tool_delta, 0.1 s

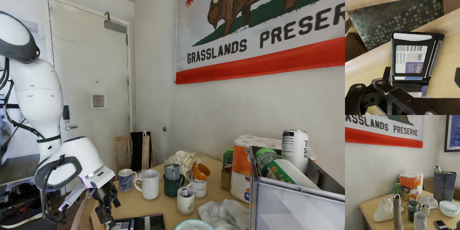R -217 465 497, 36 93 6, -17 0 99, 87. Camera 517, 0 12 99, 100 -1 0

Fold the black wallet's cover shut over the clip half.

R499500501500500501500
